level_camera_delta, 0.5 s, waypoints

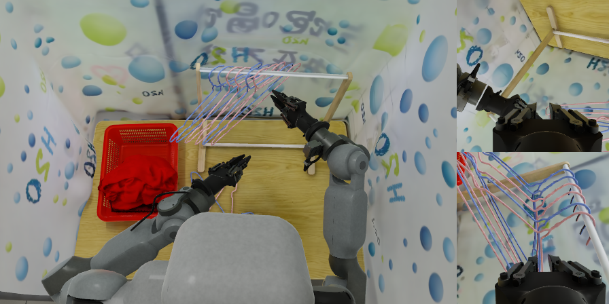R 135 994 594, -58 21 79, 12 -93 34, 20. L 47 1014 399, 64 34 69, -72 57 39, 23. Camera 1352, 0 93 38, 100 0 0

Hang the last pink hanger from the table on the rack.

R501500501500500500501 L490570480484499511501
